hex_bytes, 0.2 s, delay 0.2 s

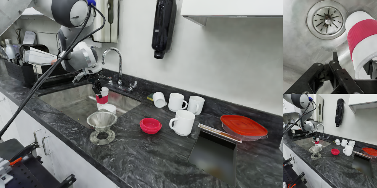R -241 389 874, 33 94 9, -11 -5 99, 41. Camera 378, 3 38 93, 100 -9 0

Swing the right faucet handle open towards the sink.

7F77FD7D28057FC7FD842
